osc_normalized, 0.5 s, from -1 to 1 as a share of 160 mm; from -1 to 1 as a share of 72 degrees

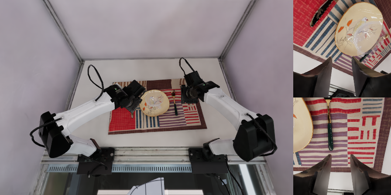R 279 -204 125, 45 7 -89, 4 -100 -6, 32. L 235 80 172, 48 0 -88, 69 -62 38, 32. Camera -124 2 860, 51 3 -86, 0 -100 -3

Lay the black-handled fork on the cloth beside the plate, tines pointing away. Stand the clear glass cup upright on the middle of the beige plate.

[0.001, 0.000, -0.004, 0.000, 0.000, 0.000, 0.23, -0.248, 0.377, 0.100, -0.001, -0.002, -0.001, 0.24]
